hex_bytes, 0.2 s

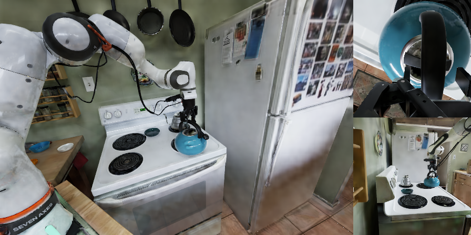R 51 332 720, 0 100 0, 67 0 74, 67. Camera 502, -3 37 93, 100 8 0

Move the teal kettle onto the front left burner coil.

7FB7FC7F28008008003EE
